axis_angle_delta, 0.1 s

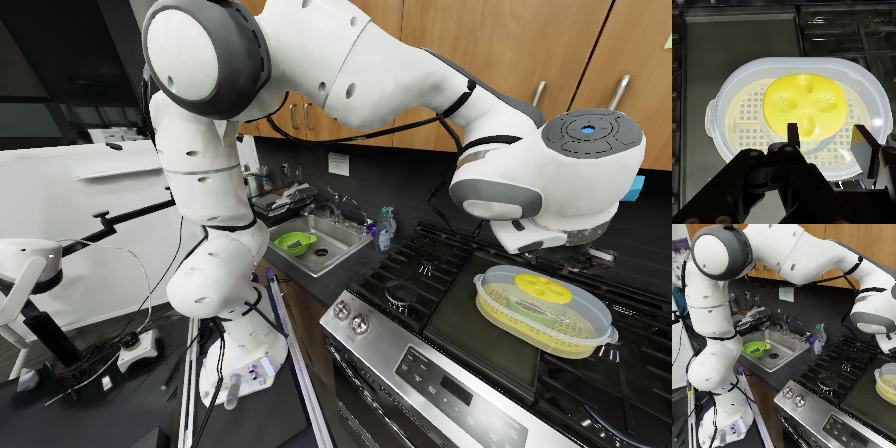R 587 -320 456, 63 6 -77, 18 -98 6, 44. Camera 40 -426 753, 40 79 -47, 88 -47 -4

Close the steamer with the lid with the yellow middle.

done
